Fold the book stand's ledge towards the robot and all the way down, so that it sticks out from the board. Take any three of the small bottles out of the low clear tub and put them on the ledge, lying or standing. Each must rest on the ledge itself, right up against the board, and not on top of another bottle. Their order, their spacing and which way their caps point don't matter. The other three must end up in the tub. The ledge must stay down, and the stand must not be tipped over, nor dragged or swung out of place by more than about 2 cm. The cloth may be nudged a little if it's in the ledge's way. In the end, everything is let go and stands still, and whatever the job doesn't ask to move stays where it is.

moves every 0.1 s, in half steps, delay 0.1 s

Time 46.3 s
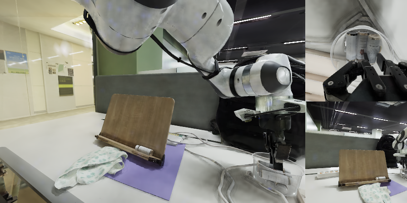C507 R600563343505599486546510588025e490466306

R494506500499500501477
R494504500499500501481
R494504500499500501481
R494504500499500501481
R494502500
R494502500
R494502500
R494502500
R494494500
R494486500
R493474498
R492460497
R486436491
R481412485
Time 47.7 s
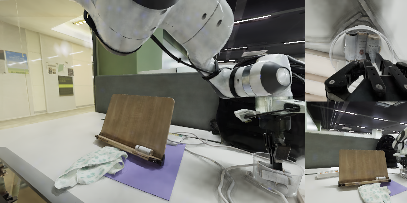C507 R600563343505599486546510588020e490465306

R476378478
R471354472
R471374475
R471408475
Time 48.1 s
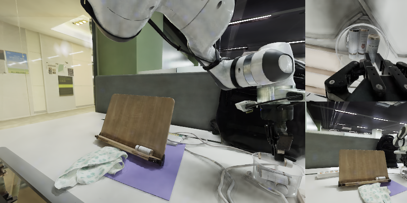C507 R600553343506599487547509588020e489458306

R472440477
R474462478496498504490
R481466480
R485464481
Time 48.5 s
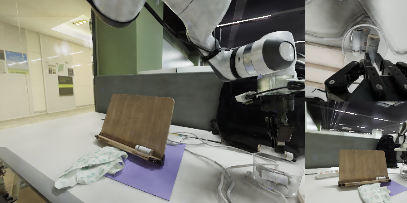C507 R598548342504599487548509587020e487451306

R488462484
R490468487
R490480490
R492494494
